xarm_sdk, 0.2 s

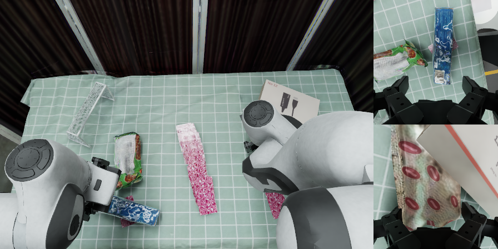R 501 -298 24, 9 -32 -94, 27 -90 34, 85. L 322 201 180, 1 0 -100, -97 25 -1, 85. Camera 209 -35 888, 39 1 -92, -1 -100 -2
right.set_servo_cartesian([500.6, -298.2, 23.6, 160.3, 0.4, 16.8])
right.set_gripper_position(847)
left.set_servo_cartesian([322.4, 200.8, 180.4, -179.4, -0.1, -104.5])
left.set_gripper_position(846)

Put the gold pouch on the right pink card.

right.set_servo_cartesian([501.9, -299.2, 23.4, 160.0, 0.5, 16.8])
right.set_gripper_position(850)
left.set_servo_cartesian([323.4, 201.3, 181.3, -179.9, -0.6, -105.3])
left.set_gripper_position(845)
